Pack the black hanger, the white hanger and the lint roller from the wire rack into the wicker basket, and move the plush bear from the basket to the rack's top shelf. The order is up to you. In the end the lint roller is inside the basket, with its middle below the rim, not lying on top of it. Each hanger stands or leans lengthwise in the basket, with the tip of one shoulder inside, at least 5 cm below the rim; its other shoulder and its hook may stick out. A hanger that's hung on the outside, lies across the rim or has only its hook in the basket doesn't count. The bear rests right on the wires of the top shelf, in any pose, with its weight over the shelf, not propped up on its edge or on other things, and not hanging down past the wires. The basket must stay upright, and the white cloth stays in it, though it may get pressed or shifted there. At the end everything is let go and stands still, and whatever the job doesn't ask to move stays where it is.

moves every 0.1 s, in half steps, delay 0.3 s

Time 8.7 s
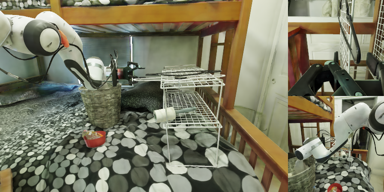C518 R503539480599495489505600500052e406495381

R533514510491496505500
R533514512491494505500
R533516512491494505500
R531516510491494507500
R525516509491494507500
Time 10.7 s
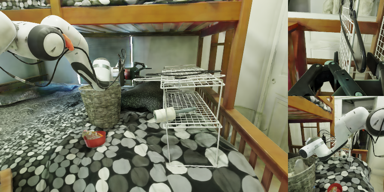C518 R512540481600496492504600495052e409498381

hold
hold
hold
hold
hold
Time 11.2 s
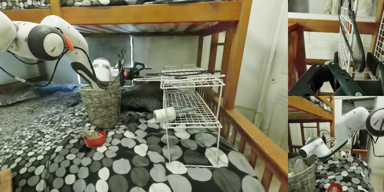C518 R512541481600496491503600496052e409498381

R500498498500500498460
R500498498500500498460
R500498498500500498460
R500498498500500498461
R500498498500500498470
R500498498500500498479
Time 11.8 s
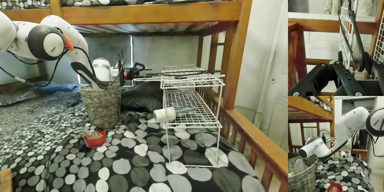C518 R512541481600496491503600496031e409498381

R500498498500500498488
R500500498500500500493
R500500498500500500493
R500500498500500500493
hold
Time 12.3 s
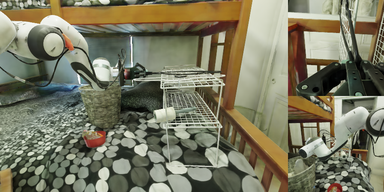C518 R512540481600496491504600495007e409498381

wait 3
R498462498501500494493
R496424498501500488493
R482384480506506487493
R468356466510508487493
R447356441517514494493
R433368420522518503493
R420390398527524511493
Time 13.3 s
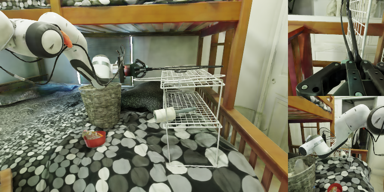C518 R511528480599491489509600499007e407494379

R409408386532526516493
R412432391532524518493
R417450402532522518493
R428464413528520515493
R431472417528520515493
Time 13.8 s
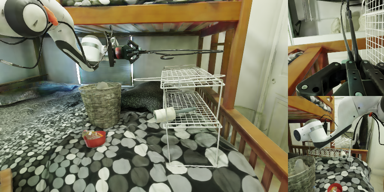C518 R499506465596499472505599515007e401479372

R431476419528520517493
R436478428524520517493
R432476427526520517493
R430476427528522517493
R437480438524520517493
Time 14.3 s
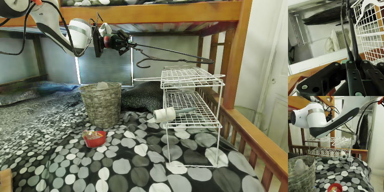C518 R487500451590516460497595532007e396469364

R433478438524522517493
R427480437526524519493
R438484448522520517493
R431482450524522519493
R428480447528526521493
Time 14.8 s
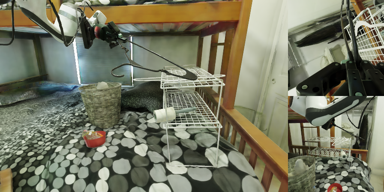C518 R476496440581533452492588548007e392463358

R440484459522522517493
R434480462526524519493
R428482461527528523493
R418482460531534528493
R416478462533536530493
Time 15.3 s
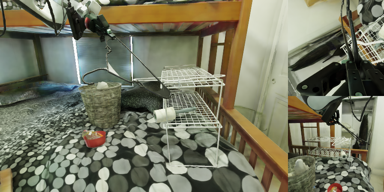C518 R466493431571548448490580559007e389460353

R417478468535536530493
R421480472535536530493
R426482477532538532493
R430482482530538532493
R435482488530540532493
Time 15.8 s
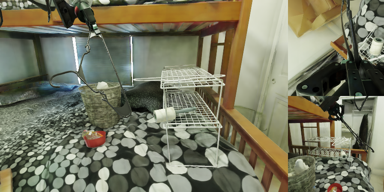C518 R450490423548570446492564577007e388457349

R438484493530540532493
R444484499530540532493
R447482504530540532493
R452482510531540530493
R458482515529540530493
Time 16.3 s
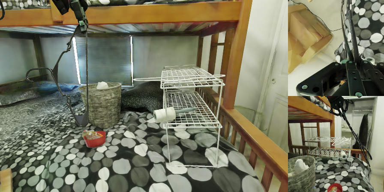C518 R437489420520586454501547588007e389456346

R465482520529540530493
R473482527529540530493
R484482536529542530493
R493482545531542530493
R502484555531542528493
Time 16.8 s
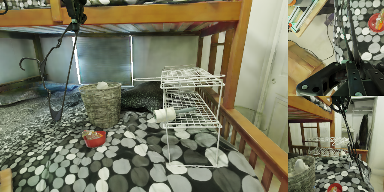C518 R429487422492594468515533593007e392456343

R509484559531544526493
R517488564529544526493
R524492567527546525493
R534498572527546525493
R543504576525546525493
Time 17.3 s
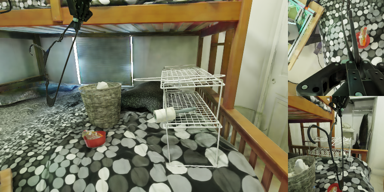C518 R429484430470595491535520592007e396456341

R551508577525546523493
R554512573522544521493
R545510560518536516493
R538508551515530512493
R531506542511526509493
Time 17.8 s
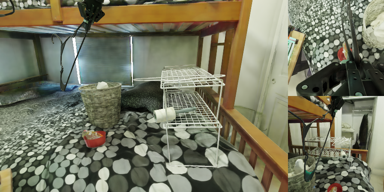C518 R437485442458589516556511582007e399456340

R528504536509522507493
R524504531507520507493
R521502529507516507493
R519502526507514507493
R517502524507514507493
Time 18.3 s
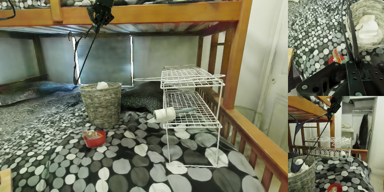C518 R444487448458586528567509574007e401457340

R517502524507514505493
R517502522505514505493
R514500520505512505493
R508500515503508504493
R505498513503506504493
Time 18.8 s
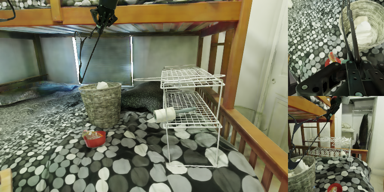C518 R447488451458585533571508570007e401457340

R505498513503506504493
R505498513503506504493
R505498511503506504493
R503498508
R501500506
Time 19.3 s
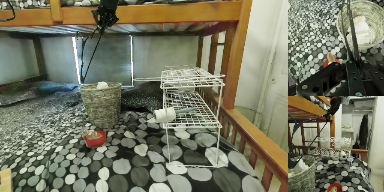C518 R448488452458584534572508569007e401457340

R500500504
hold
hold
hold
R524504517504508498493
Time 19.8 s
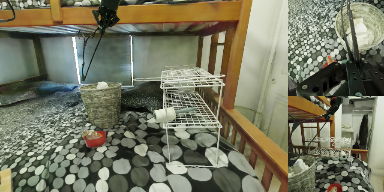C518 R448488453458583536573508567007e402457340

R550508534508518499493
R569512546510524499493
R560514539508520499493
R562524536508522501493
R566530536508526503493
R572538537507528505493
R553532524505522505493
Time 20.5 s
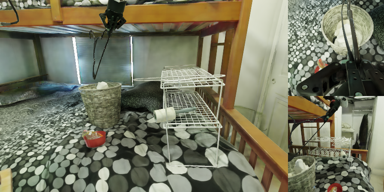C518 R458490460464581546582504558007e404458341

R532552516499516508493
R513568508495512509493
R503576504493510511493
R497586506491510511493
R495590509489510511493
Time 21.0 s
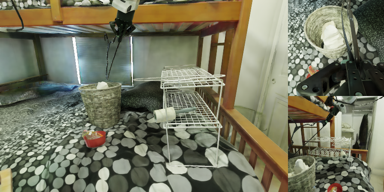C518 R468498465468578553589506545007e407460344

R493582511489510509493
R485580524485510508493
R480578534479512508493
R482560530481510504493
R479552542472510497493
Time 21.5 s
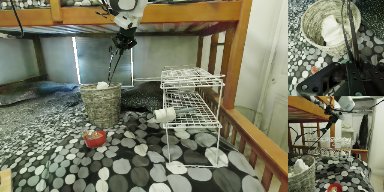C518 R468514466465579550591515539007e408462346

R476544551465512492493
R485526544471508490493
R484530546473508491493
R492534537475506493493
R496538532475506493493
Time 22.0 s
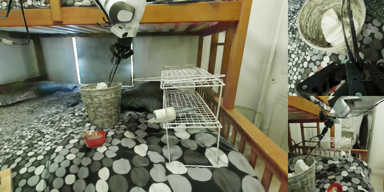C518 R461526474466585541593524527007e409466352

R499530522477504493493
R500528516479502493493
R501522510483502494493
R501520508485500494493
R500518504485500494493
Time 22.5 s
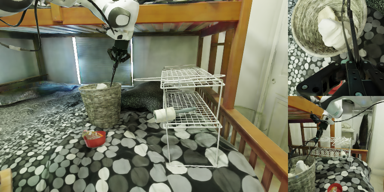C518 R458532481470589534595526518007e410471359

R500516502485500494493
R500516502485500494493
R500516504485498494493
R500516502487498494493
R502510500489498495493
